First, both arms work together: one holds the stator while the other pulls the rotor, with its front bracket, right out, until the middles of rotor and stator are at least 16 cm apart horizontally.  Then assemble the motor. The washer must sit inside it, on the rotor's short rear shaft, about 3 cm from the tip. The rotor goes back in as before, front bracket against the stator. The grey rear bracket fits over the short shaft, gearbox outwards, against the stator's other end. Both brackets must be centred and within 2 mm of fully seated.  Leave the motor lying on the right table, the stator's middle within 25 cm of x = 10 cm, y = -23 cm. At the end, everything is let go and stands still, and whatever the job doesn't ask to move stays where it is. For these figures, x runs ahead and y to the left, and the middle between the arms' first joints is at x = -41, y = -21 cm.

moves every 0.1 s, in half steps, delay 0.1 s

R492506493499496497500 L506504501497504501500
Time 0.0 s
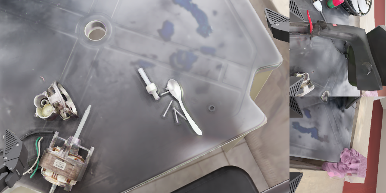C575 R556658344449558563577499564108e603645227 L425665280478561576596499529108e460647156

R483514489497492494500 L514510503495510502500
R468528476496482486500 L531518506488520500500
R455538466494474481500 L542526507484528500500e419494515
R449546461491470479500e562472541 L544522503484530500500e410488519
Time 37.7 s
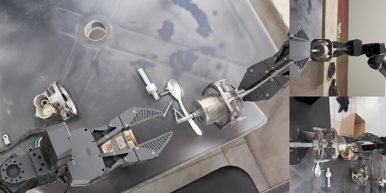C575 R542677300437568462456509590009e639582280 L503667285587530540542498409032e403623193

R481504501505498491493 L432484511486498534500
R461506501510498482493 L433484514486498534500e478458502
R444508502512500477493 L433484514488500534500e485466508
R438514496514498478493 L432484515488500534500
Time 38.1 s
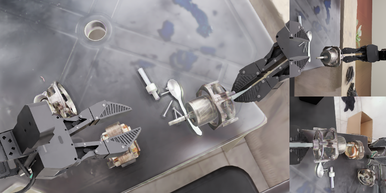C575 R538680300444575465458511590009e637583283 L489667286576554535543498410033e397613192

R442524493513496480493 L428486515488498534500
R453530490508496486493 L425490516487498532500
R459530487505498491493 L425494516488498530500
R474524490503500495493 L441494516492498523500
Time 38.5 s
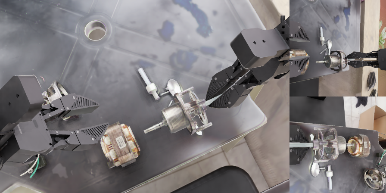C575 R528685299455584471459509591009e630587292 L475666288561574529544499410033e395607196

R476520485 L442498514491498520500
R476518485 L432504511489498524500
R478516486 L436502513490498522500
R479512489 L438502514491498520510
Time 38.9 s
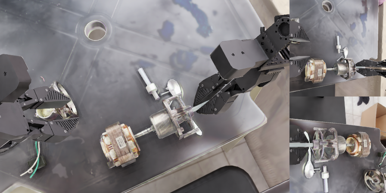C575 R523689296456585471459509591009e626590296 L462667290548585524545500411033e394604201

R480510491 L432506513489498519510
R482508490499500502493 L432506511491496516508
R486506492 L436516513495496513540
R491506495 L439526512493496512538
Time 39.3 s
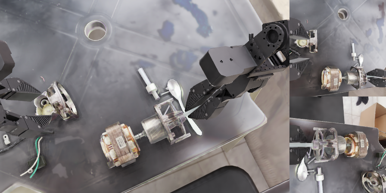C575 R519691294455585471459509591009e623592299 L449668292536591519546500411046e394602205

R493504496 L451524510495496509529
R497504501 L478528511498498504512e505516507
L493534508e507522508
L504536505497500501500
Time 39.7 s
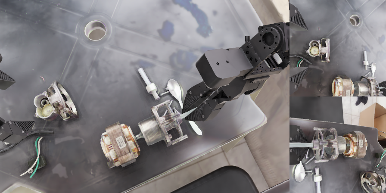C575 R518691294455584471459510591009e622593299 L441674294531593517548500412079e394603206

L499528506
L500522504
L501518503
L504516502
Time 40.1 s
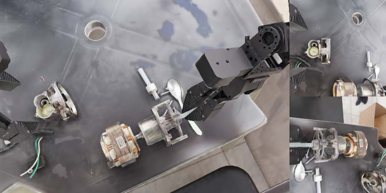C575 R518691294455584471459510591009e622593299 L441679295530594516548500412079e395605208

L504514502
L504514502
L505514503500498500500
L504510502
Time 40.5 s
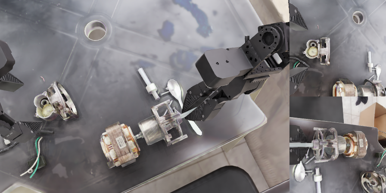C575 R518691294455584471459510591009e622593299 L442682296530594517548500412079e396606208

L500506500
hold
hold
hold
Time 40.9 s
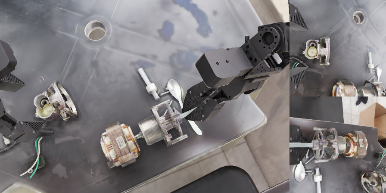C575 R518691294455584471459510591009e622593299 L442683296530594517549500413079e396607209

hold
R496502498 L504508502
R495502497499498502493 L507516504
R488504493 L511528504
R483508493 L512536507
R476506489 L511538504500502500493
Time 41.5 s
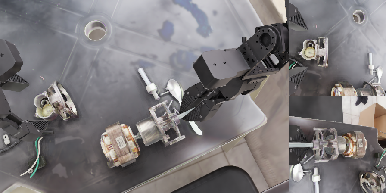C575 R516692293455584470458509590009e620594301 L444688297530594517549500413079e397609210

R474504488499500502493 L511536504500502500493
R473500487 L509532505500500500490
R473500487 L509528505500500500493
R473498487 L504518502499500502495
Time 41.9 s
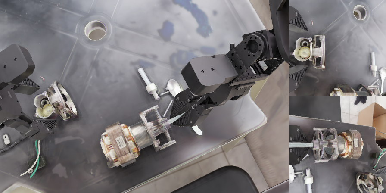C575 R512693291454584470458509590009e617596303 L446693298531594517548500412071e399612212

R476496489 L502512501
R481496492 L499506502
R483498493
R486498492
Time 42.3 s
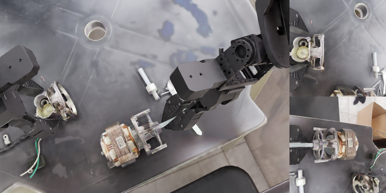C575 R508693290454584470458509590009e613597305 L447695298530594516548500412068e399613213

R486498492
R487496495499500502493
R489496496
R489498496
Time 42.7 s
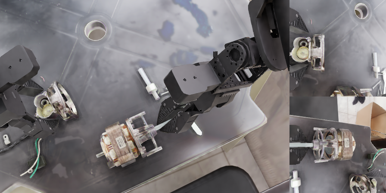C575 R506693288454584470458509590009e612598306 L446695298530594516548500412068e399613213

R490498497 L500500500500500500460
R495498497 L500500500500500500460
L500500500500500500460
L500500500500500500460
